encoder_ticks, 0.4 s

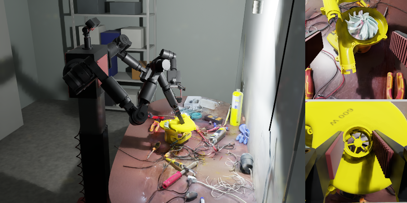R joints -48 77 82 -113 25 118 38, 513 -152 199, 42 8 -90, 17 -99 0, 37. L joints 48 68 -74 -99 -74 72 27, 461 95 241, 7 -78 -62, -100 -9 0, 84. Camera 516 -1773 904, -10 93 -34, 99 11 0
1497,2919,2981,758,2335,3394,2485,37,2596,2819,1211,927,1204,2866,2361,84

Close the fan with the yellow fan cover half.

1594,3069,2837,851,2210,3420,2624,26,2591,2818,1214,925,1205,2869,2352,86
